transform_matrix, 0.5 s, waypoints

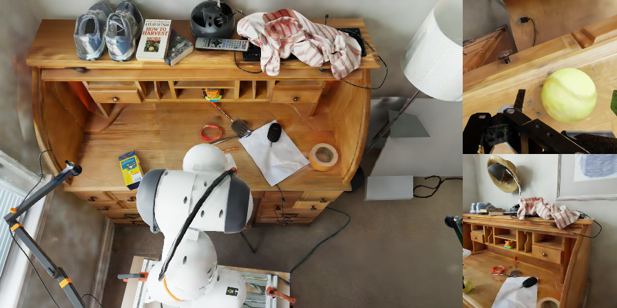R 416 17 55, 14 -2 -99, 27 96 2, 89. Camera -31 -91 1218, 45 5 -89, 11 -99 0
matrix: -0.952 0.273 0.143 0.416 0.273 0.962 -0.020 0.017 -0.143 0.020 -0.990 0.055; gripper: 0.089

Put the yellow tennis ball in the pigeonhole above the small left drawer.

matrix: -0.950 0.271 0.152 0.429 0.273 0.962 -0.012 0.019 -0.150 0.030 -0.988 0.030
